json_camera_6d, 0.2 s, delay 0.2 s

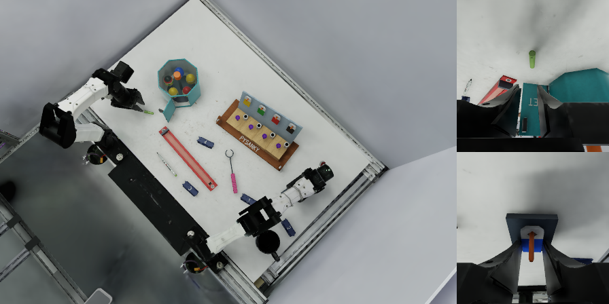R 267 170 1461, 1 21 98, 58 80 -17, 29. L -371 -191 1484, 13 26 96, 22 -95 23, 27. Camera 1487, 0 -22 -98
{"right": {"position": [0.267, 0.170, 1.461], "rotation": [0.815, -0.568, 0.115, 0.580, 0.796, -0.175], "gripper": 0.029}, "left": {"position": [-0.371, -0.191, 1.484], "rotation": [-0.966, -0.185, 0.179, 0.224, -0.946, 0.232], "gripper": 0.027}}

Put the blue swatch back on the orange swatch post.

{"right": {"position": [0.267, 0.170, 1.461], "rotation": [0.815, -0.568, 0.115, 0.580, 0.796, -0.175], "gripper": 0.044}, "left": {"position": [-0.364, -0.188, 1.511], "rotation": [-0.965, -0.187, 0.185, 0.226, -0.950, 0.216], "gripper": 0.027}}
